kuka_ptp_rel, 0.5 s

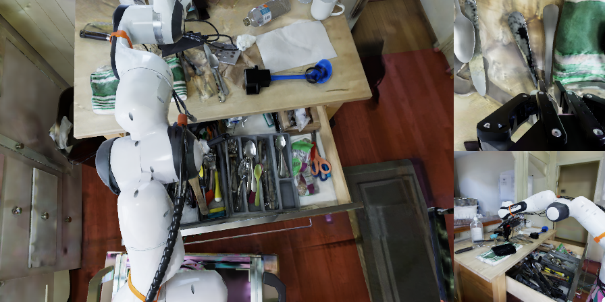R joints 10 49 -10 -61 8 114 -19, 785 59 31, 7 0 -100, -33 94 -2, 19. Camera 123 -124 933, 31 0 -95, 2 -100 0

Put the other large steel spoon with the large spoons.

PTP_REL {A1 0.04, A2 0.08, A3 0.02, A4 -0.19, A5 0.00, A6 0.24, A7 0.02}
GRIP(19.4)
